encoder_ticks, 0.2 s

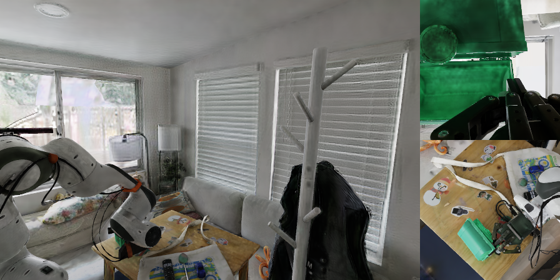R joints 27 -17 -25 -158 80 109 -140, 352 251 102, 2 97 -24, -100 2 1, 5. Camera -36 -735 621, 70 71 -13, 71 -70 2
2356,1857,1765,245,2961,3290,451,5

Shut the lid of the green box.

2360,1873,1760,260,2952,3272,444,0
